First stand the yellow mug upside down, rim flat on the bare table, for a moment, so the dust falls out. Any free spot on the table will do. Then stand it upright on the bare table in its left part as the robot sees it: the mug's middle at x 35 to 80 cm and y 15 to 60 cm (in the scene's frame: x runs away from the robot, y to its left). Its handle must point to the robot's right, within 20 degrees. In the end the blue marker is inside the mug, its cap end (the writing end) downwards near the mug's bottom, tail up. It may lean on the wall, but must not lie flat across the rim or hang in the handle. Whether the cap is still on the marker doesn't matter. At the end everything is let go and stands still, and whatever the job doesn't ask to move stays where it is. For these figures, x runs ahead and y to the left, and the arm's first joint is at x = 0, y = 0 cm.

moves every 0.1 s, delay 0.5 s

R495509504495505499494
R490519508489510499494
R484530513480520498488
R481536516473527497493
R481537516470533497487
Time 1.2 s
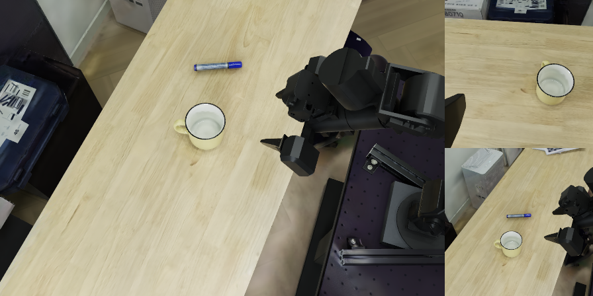C568 R516672333430567524533500594086

R482534515470536497500
R483532513471538496487
R484532514473539495500
R485531514476540495487
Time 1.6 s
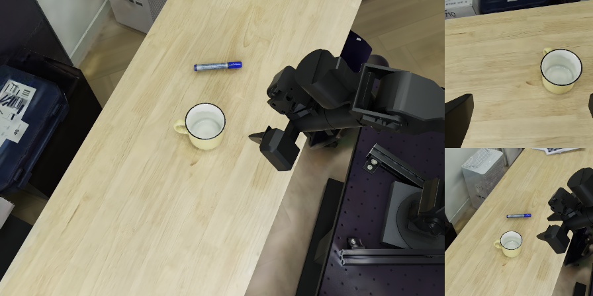C568 R511681336437574524550516585070

R485531513477541495500
R485531512479542495487
R485532513481543494500
R484535513484544493495
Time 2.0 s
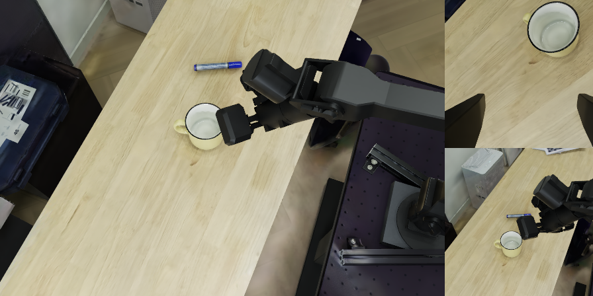C568 R504695342455587520585536538055

R484536513486545492505
R486539513489542492500
R487540512491538492500
R491533509494527494500
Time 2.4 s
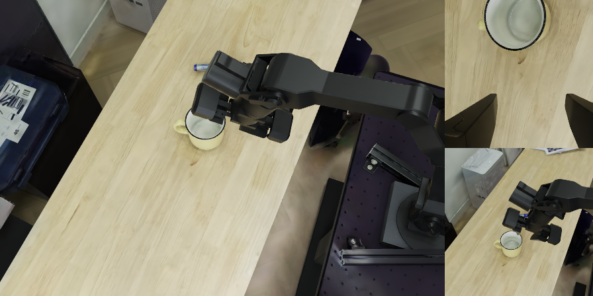C568 R498709348474596514592529474039

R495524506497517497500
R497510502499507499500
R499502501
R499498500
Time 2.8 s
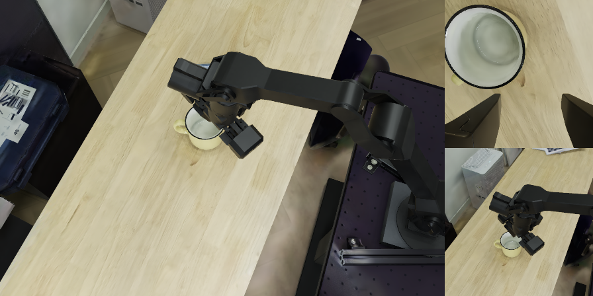C568 R492727353495600507557508418039

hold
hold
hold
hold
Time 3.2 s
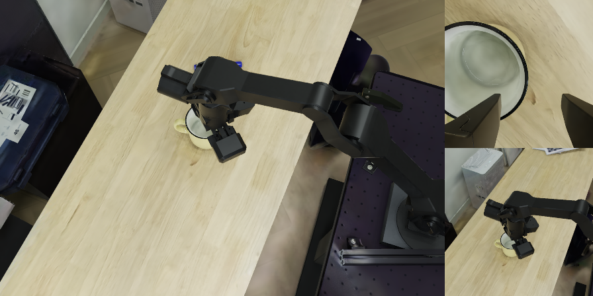C568 R491733354500600504544504410039

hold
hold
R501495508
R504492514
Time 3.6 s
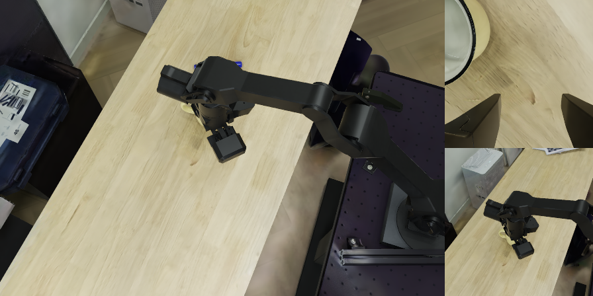C568 R491733354500600504544504410039

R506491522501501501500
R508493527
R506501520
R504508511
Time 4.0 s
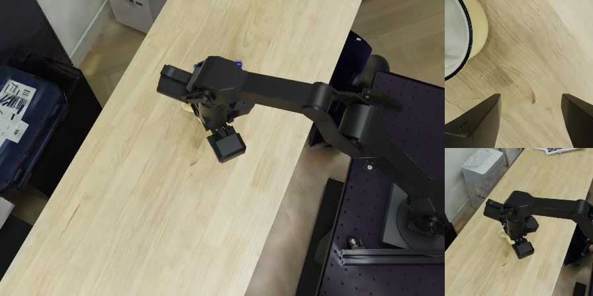C568 R491733355500600504544504410039

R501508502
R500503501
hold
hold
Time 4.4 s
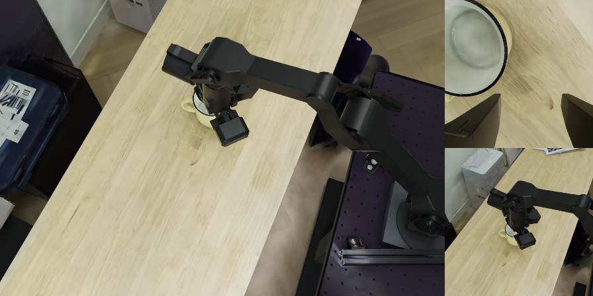C568 R493730364499600505543505410039

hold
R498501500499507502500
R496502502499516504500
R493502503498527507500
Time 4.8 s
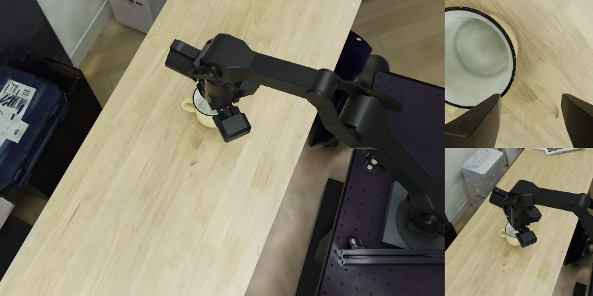C568 R494732365499600505543505410039

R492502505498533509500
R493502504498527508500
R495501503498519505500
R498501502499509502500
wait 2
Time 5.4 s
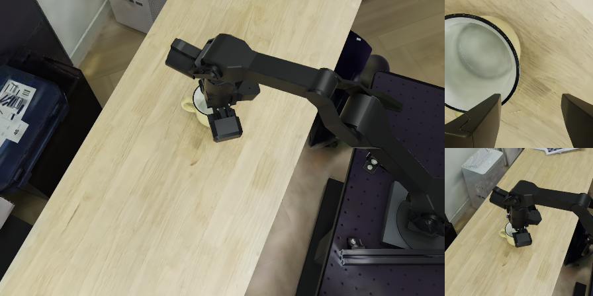C568 R492732366494600505518506402039

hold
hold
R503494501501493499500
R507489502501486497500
